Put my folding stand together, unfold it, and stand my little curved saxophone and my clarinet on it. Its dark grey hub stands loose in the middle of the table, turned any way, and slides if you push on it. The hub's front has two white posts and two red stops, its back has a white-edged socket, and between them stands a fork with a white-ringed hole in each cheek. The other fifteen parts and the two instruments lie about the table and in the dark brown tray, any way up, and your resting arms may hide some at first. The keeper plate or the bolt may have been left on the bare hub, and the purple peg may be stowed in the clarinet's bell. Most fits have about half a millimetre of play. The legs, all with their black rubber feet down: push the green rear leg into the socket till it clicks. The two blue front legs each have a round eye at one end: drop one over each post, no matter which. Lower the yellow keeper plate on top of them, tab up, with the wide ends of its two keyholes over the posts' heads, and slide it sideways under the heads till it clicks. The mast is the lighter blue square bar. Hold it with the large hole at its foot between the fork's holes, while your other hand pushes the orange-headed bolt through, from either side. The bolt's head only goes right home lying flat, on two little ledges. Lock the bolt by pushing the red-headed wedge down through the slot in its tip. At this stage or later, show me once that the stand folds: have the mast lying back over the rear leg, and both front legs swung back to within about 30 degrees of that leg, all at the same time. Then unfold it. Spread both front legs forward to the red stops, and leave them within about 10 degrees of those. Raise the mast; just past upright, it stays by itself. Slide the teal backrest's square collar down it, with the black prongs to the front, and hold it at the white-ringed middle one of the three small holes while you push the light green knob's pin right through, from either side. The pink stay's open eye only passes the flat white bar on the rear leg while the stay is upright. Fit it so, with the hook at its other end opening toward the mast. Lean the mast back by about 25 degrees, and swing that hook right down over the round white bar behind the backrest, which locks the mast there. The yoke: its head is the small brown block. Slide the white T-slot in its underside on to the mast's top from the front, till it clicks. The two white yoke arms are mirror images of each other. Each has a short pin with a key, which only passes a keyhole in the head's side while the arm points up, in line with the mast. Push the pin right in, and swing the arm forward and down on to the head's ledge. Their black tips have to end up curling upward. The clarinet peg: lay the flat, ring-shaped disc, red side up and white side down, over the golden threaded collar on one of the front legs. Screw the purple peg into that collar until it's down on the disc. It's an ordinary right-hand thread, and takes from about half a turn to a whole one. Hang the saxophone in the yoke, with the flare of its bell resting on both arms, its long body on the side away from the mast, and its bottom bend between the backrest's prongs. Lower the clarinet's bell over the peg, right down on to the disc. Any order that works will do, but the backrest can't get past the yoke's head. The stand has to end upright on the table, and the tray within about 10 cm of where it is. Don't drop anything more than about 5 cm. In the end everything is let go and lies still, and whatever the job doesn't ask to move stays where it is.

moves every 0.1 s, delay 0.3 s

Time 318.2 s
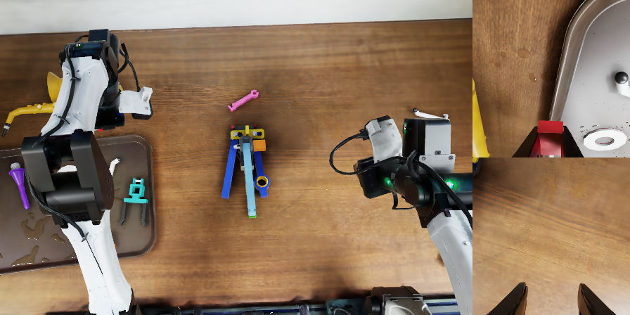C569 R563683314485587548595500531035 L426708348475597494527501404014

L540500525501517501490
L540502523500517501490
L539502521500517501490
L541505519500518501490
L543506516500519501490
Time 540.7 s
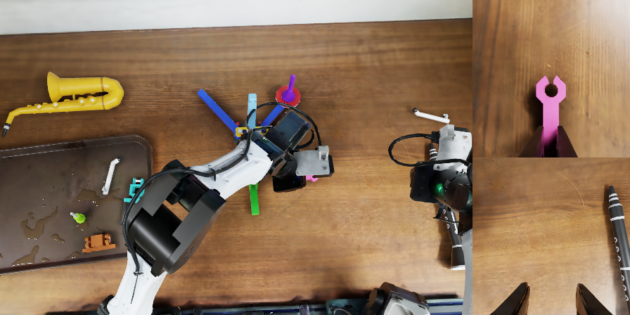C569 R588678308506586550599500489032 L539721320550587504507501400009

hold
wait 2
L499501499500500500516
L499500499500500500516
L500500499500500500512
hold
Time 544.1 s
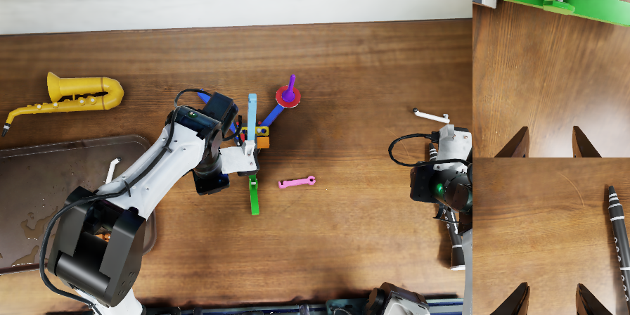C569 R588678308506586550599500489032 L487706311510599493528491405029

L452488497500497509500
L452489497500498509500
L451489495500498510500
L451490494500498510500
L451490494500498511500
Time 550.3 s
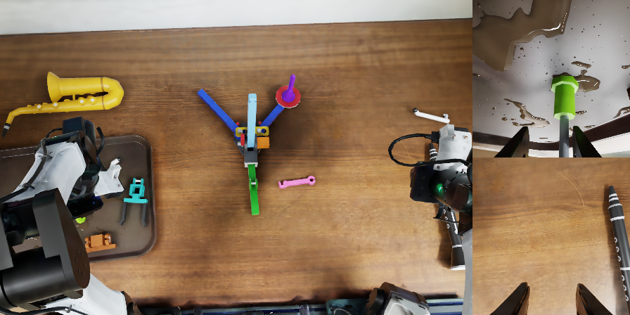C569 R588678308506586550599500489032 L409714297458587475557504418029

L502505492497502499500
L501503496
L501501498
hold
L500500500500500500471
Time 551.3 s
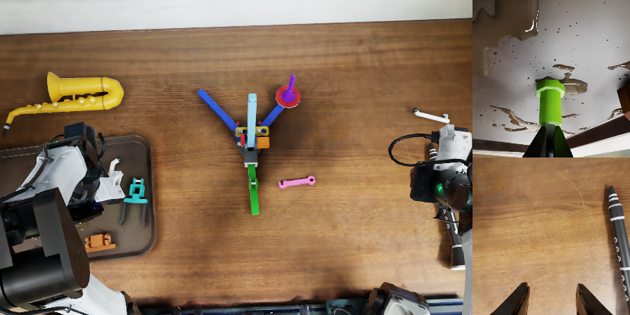C569 R588678308506586550599500489032 L410715294458587473555500416006

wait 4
R495496499501494502500 L500489500
R491493498503487503500 L500477500
R485489498505480505506 L504472504505503496495
R479486499507476505506 L507469514513506493495
R474485501508473506500 L514470516517508488495
R471485502508472506500 L521474513517510484495
R468486503508472506500 L529478511516512482495
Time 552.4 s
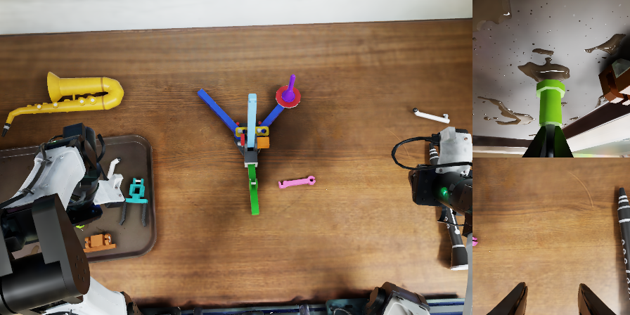C569 R586677307498586551600504498036 L410712292459587472554498416006

R465487504508472506500 L535481509515513481495
R463490504508472507500 L539484507514514480495
R462491504507472507500 L543484506514514479495
R459491504507471508500 L547484506514514479495
R458490505507472508500 L549484507514514479495
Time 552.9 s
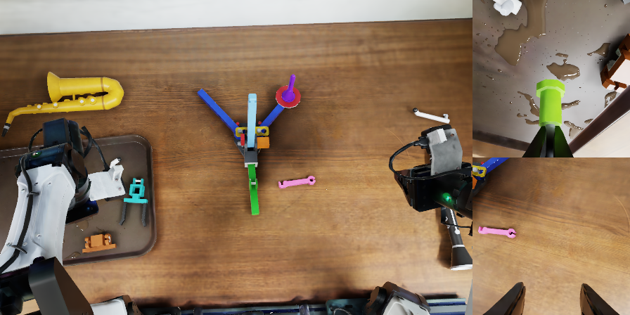C569 R577672307475580555595511528038 L417701297471596497544510411006

R457491505508472508500 L552484508515515479495
R457491505507473508500 L554483507515515478495
R457492505507473508500 L556483507515514478495
R457492505508474508500 L558482507515514478495
R470494504506481506500 L544487506510510483495
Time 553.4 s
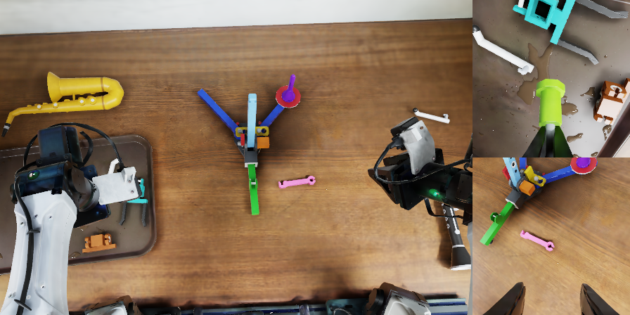C569 R563669309451573548580515558038 L430695299492598518533520408006

R470494503506482506500 L543486505510510483495
R467494504506480506500 L546485506511510483495
R471495503505483506500 L540486504510508485495
R470496503505482506500 L543484504510508483495
R467495503506480507500 L547484504510508482495
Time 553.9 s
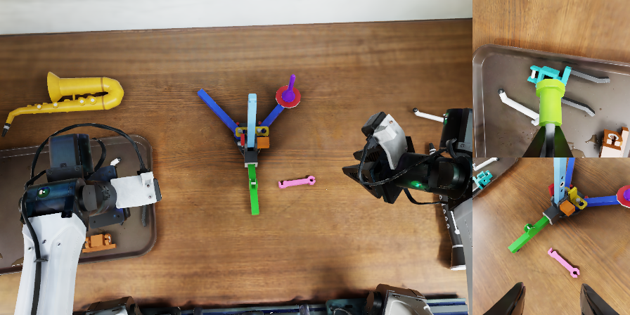C569 R550667310435566538561516578038 L445691301513594532523529407006

R472496503505483506500 L541486502508507484495
R471497502505482506500 L542485500508507483495
R467496502506480507500 L546483501509508482495
R472497502506483506500 L540485499507508484495
R471498501506482506500 L541484498506508483495
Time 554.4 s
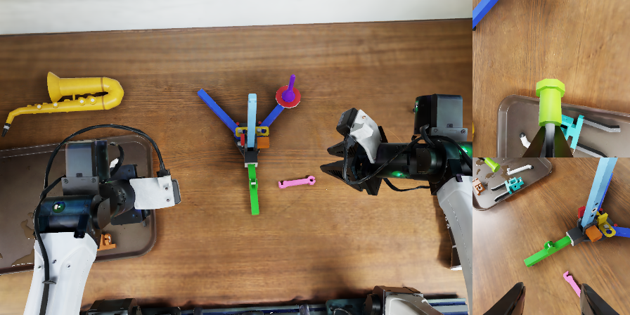C569 R540667311424560526542515589038 L459686305529585544518540410006

R468497501506480507500 L545483499508509482495
R473498501505483506500 L539486497506508484495
R473500500505482507500 L540485495505509483495
R471499499506481507500 L543484497507510483495
R474499498505483506500 L537486495505509485495
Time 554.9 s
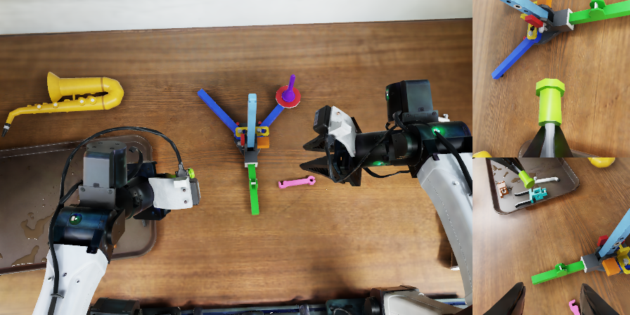C569 R529666312417554512521512597038 L472681308546572552516551415006

R476501496504484506500 L533488492503508486495
R478500496504484506500 L532487494503508486495
R478501496503484506500 L532486494504509486495
R482502497503487505500 L526490493501507489495
R485502497503488505500 L522492492500507490495
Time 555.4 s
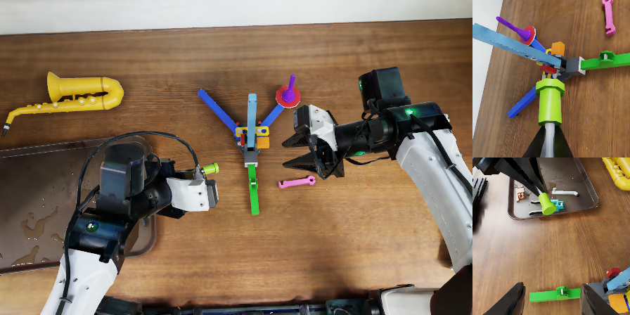C569 R521666313413549499502506600038 L484677310560558555516559421006

R486501496502489505500 L521493493500507491495
R487502497502490505500 L519494493500507492495
R488502497502491504500 L518496492499506493495
R488502496501492504500 L517496493499506493495
R488502496501492504500 L517495493499506493495
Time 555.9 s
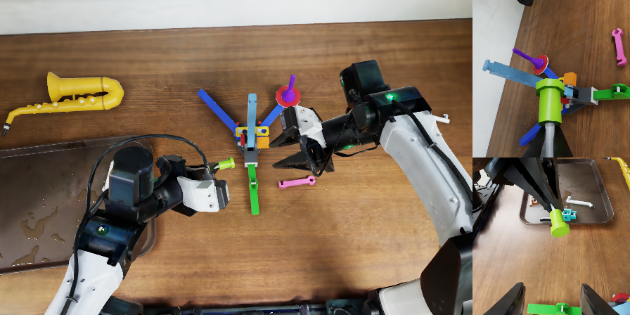C569 R516666313412546488488503599038 L491673311568547556517564425006

R489503496500492503500 L517496493499506493495
R490503497500494503500 L514497492498506494495
R492502498500495503500 L511499492497505495495
R493502497499496502500 L510499492497504496495
R494502498499497502500 L509498493497504496495
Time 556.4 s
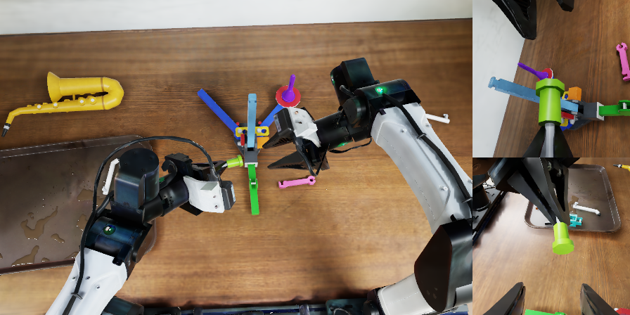C569 R513667312412544483481500598038 L495672311572542556518566427006

R494503497498497502500 L508498493497504497495
R494503497498498502500 L508498494498504497495
R495502497498498501500 L507497494498503497495
R498501498 L505498496499502498495
L502498498
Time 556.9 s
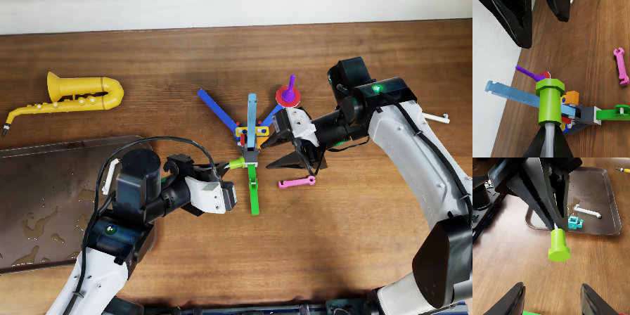C569 R512667312412543481478499598038 L496672310573541554518565426006

hold
hold
hold
hold
R493503499500500501500
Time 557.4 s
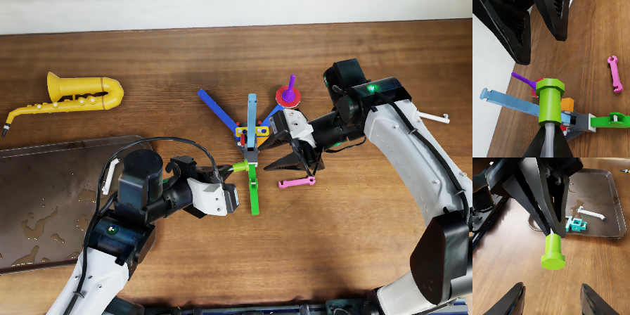C569 R512667312412542479477500597038 L498671309576540552517564425006

R487506498501500502500
R489507496
R491509491495501500500
R492508492495501500500
R492507491496501500500
R493506491496501500500
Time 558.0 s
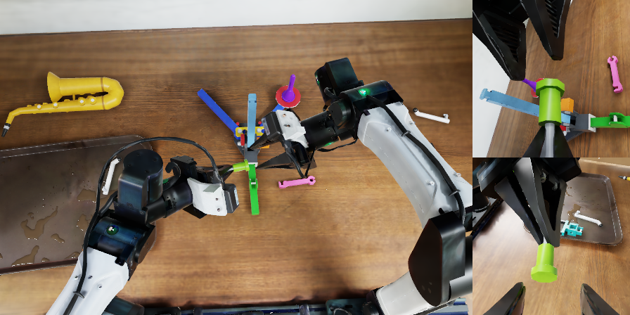C569 R508668313411541479475495597038 L498671309576540552517564425006

R494506491496501499500
R496504491496502499500
R497503492497502499500
R497503492497502499500
R497501492
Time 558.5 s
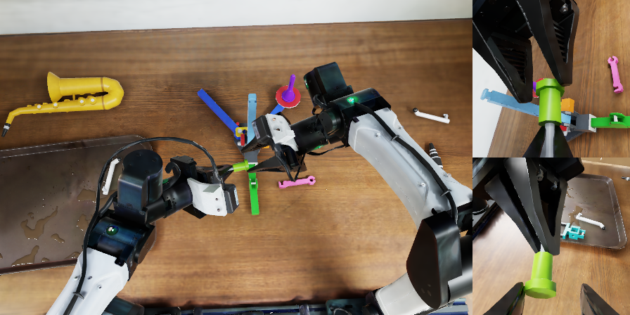C569 R504671312411540478475496597038 L498671309576540552517564425006

R499501492
R502500493
R503500494
R503500494
R503500494
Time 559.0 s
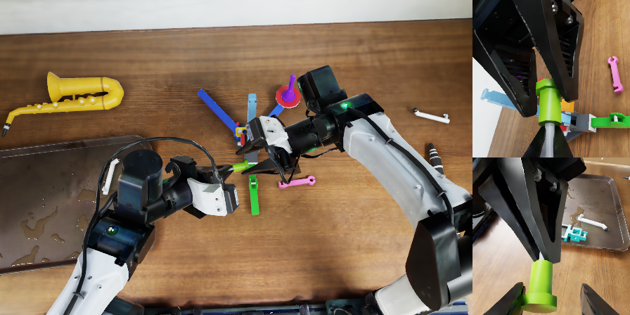C569 R502672311411540478475498597038 L498671309576540552517564425006

R502499496
R501501498
R501502499
R501503500
hold
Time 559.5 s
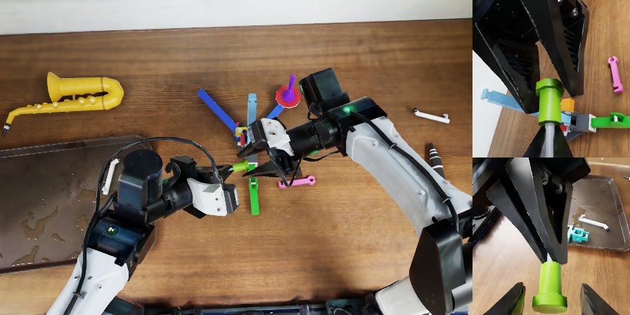C569 R502671310411539478476498597038 L498671309576540552517564425006

hold
R500500500500500500471
R500500500500500500471
R500500500500500500487
R500500500500500500490
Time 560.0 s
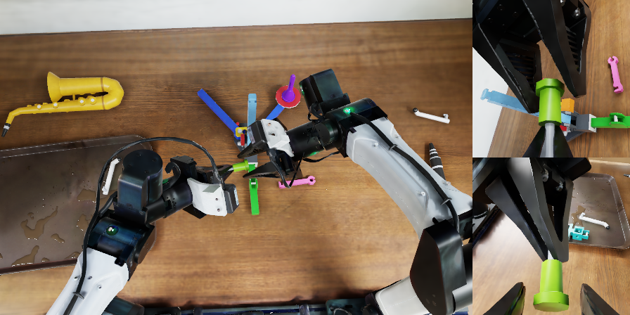C569 R502672309411540479476499597030 L498671309576540552517564425006

R500500500500500500490
R500500500500500500490
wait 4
L500500500500500500515
L500500500500500500515
L500500500500500500511
hold
hold
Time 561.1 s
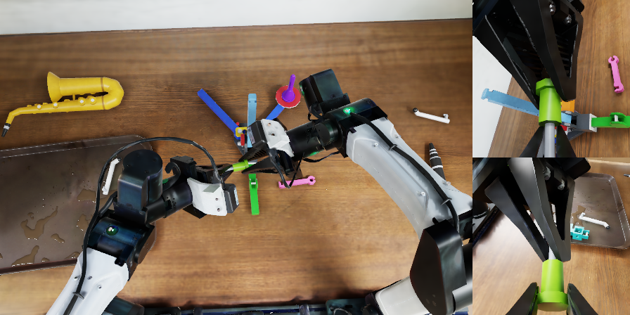C569 R502672309411540479476499597020 L498671309575540552518564425013

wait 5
R510495510498502500490 L491496495
R520490520496505499490 L482492491
R520488525498505500490 L482490490501500500500
R524493535502505502490 L484489490501500499500
R527501535500503502490 L485490489499500500500
R531503539500503502490 L484490489
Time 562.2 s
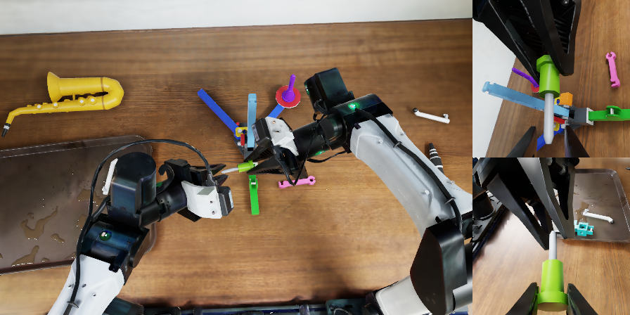C569 R506670310411541479479505598020 L494670307574541553518563425019

R520502531504501503490 L490488494
R520503531506501504490 L494487497499499500500
R523504532503501503490 L494490498495496501500
R530508539502503503490 L492490500493492501500
R522508532504502503490 L493490503496493501500
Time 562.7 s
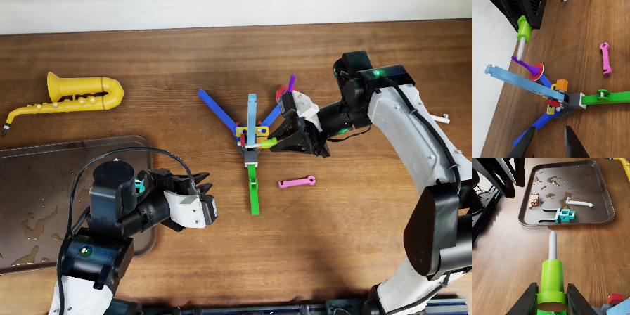C569 R516670320411542482485510598020 L488670303572544553519561423019

R520509531504502502490 L491492504494491501511
R522509533502502502490 L489495503492490502511
R528514540500504501490 L487495504491488502505
R522514531501503501490 L490493505494491501500
R513515533499504501490 L487496506492488502500
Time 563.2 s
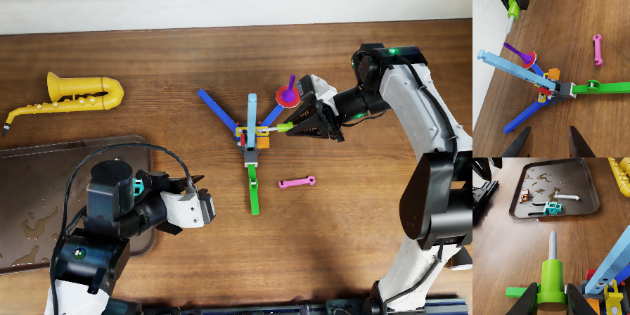C569 R524672330410541484488512599020 L485670301567552553522554419027

R507514537497506500490 L482500506488485503500
R505513531496506500490 L478502507485482504500
R505511519495505500490 L476502509485480504500
R505506511497503501490 L474504510485480504500
R505504511499503501490 L473505510485479504500
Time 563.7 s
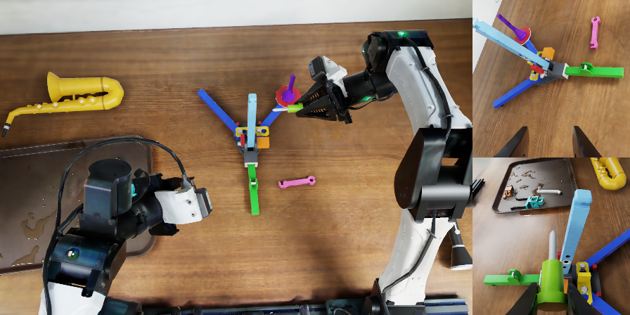C569 R530676342409540488493512599020 L481671300558562553530544416029

R505504510 L473507510485480505500
R505505510 L473506510485480505500
R505504508 L473508510485480505500
R503503505 L473509510485480505500
R501500503 L473510510485480505500
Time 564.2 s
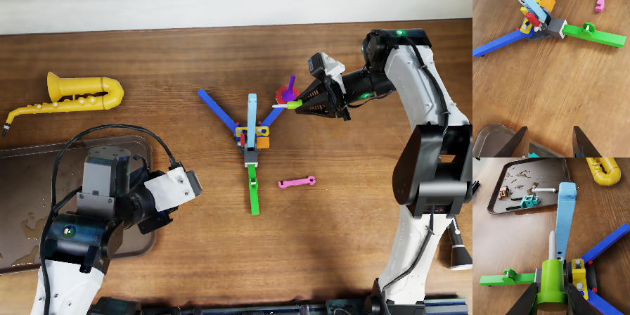C569 R530678344409541489495515599020 L472677301542578547546526415029

R499498501 L472510510485480505500
L472511509485480505500
L473512509485480506500
L474513509485480506500
L473513509485480506500
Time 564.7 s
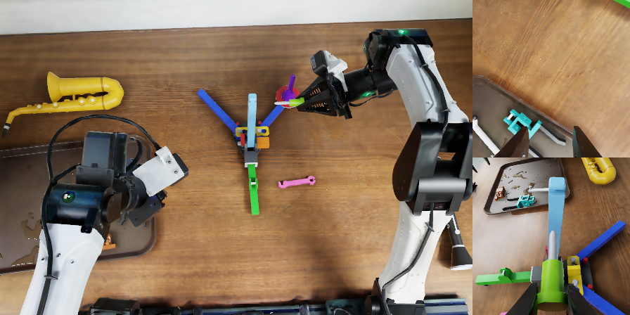C569 R531678346409540491497516599020 L462683302526590534562511422029

L473514508485480506500
L474514508485480507500
L475515508485480507500
L475515507485479507500
L475516506485479507500
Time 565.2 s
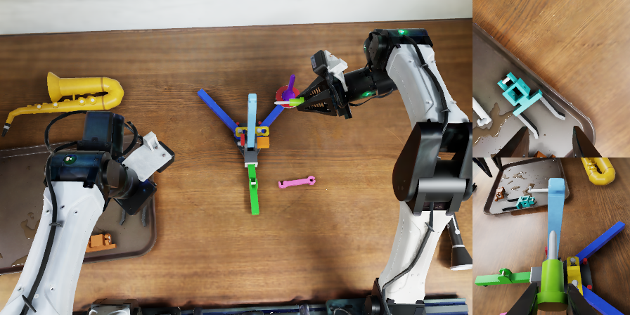C569 R531678346409540491497516599020 L454691304513598517577500436029

L476516505485480507500
L477516505485480507500
L478516505485480508500
L479516504485480508500
L480516503485480508500
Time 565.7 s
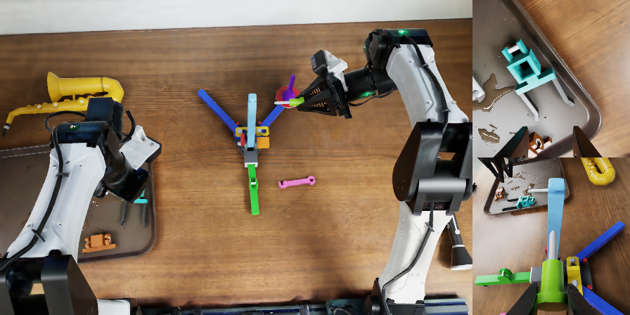C569 R531678346409540491497516599020 L446699305505600496589494455029

L484511502490485506500
L486510502491486506500
L488508501491487506500
L488509501490487506500
L489508501492489505500
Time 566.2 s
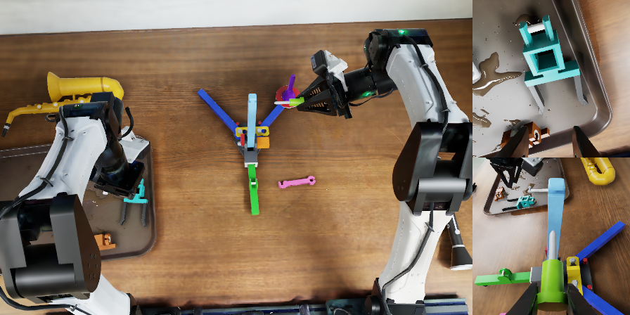C569 R531678346409540491497516599020 L441705305501597477596493474029

L490507501493490504500
L490506501493490504500
L490507500492490505500
L490508500492490505500
L492506500495492504500
